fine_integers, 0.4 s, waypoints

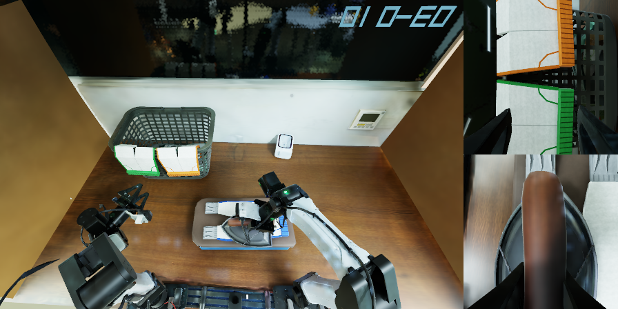R 207 -72 155, -1 49 -87, 100 0 -1, 29. L 315 338 200, 89 -46 -3, -4 -1 -100, 58. Camera -63 -19 862, 65 2 -76, 1 -100 -2
20690,-7233,15526,-19296,-19320,-4956,2868,31549,33817,20050,-9815,15741,-15502,5823

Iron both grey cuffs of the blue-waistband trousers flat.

20525,-6558,13686,-19187,-19387,-4748,0,31560,33811,20049,-9797,15751,-15496,5804
